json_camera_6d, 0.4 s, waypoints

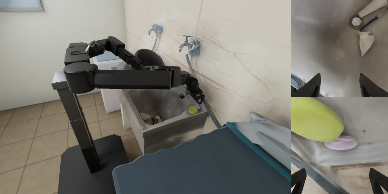R 355 13 976, 43 69 59, -21 -56 80, 86. L -12 -134 1180, 39 84 38, -52 54 -67, 53. Camera 855, 0 -83 -56
{"right": {"position": [0.355, 0.013, 0.976], "rotation": [-0.880, 0.465, 0.095, -0.210, -0.561, 0.801], "gripper": 0.086}, "left": {"position": [-0.012, -0.134, 1.180], "rotation": [0.762, -0.067, -0.645, -0.515, 0.540, -0.665], "gripper": 0.053}}

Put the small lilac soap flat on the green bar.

{"right": {"position": [0.350, 0.020, 0.984], "rotation": [-0.885, 0.459, 0.078, -0.217, -0.555, 0.803], "gripper": 0.088}, "left": {"position": [-0.012, -0.134, 1.180], "rotation": [0.762, -0.066, -0.644, -0.516, 0.539, -0.666], "gripper": 0.055}}
